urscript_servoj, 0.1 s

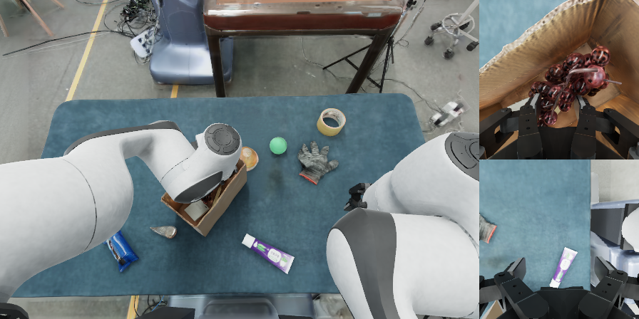R joints -1 -39 1 -154 1 112 44, 319 -248 298, -6 0 -100, -100 -1 6, 85. L joints 9 14 -30 -135 32 143 -114, 478 83 103, 8 18 -98, 38 -92 -14, 41. Camera 225 -29 847, 40 4 -91, 6 -100 -2
servoj([-0.0178, -0.6883, 0.0157, -2.6916, 0.0175, 1.9469, 0.7690]) # right
rq_move(0) # right
servoj([0.1503, 0.2455, -0.5248, -2.3552, 0.5557, 2.5006, -1.9876]) # left
rq_move(131) # left

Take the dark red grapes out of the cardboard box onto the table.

servoj([0.1816, 0.0231, -0.5799, -2.4204, 0.3436, 2.3941, -1.8033]) # left
rq_move(251) # left
